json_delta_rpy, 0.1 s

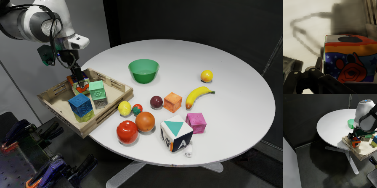R 466 166 62, -1 0 -100, 29 96 0, 88. Camera 190 -448 487, 58 50 -65, 63 -77 -3

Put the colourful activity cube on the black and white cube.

{"arm": {"position": {"x": 0.0, "y": 0.0, "z": 0.5}}}
